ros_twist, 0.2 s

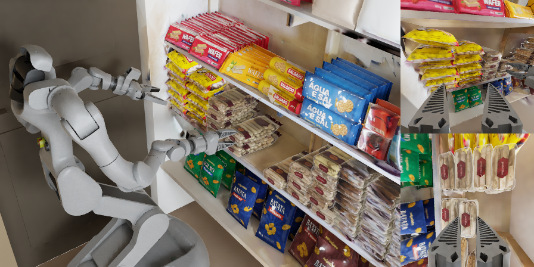R 483 -84 98, 97 4 -22, 22 1 97, 47. L 329 276 189, 86 -23 -45, -26 -96 0, 119. Base. Camera -624 -1432 1308, 47 68 -56, 82 -57 0

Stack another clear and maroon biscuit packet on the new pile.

right_twist: {linear: {x: 0.003, y: -0.006, z: -0.013}, angular: {x: -0.02, y: -0.02, z: -0.03}}
right_gripper: {position: 0.042}
left_twist: {linear: {x: 0.000, y: 0.000, z: 0.000}, angular: {x: 0.00, y: 0.00, z: 0.00}}
left_gripper: {position: 0.119}
cmd_vel: {linear: {x: 0.000, y: 0.000}, angular: {z: 0.00}}
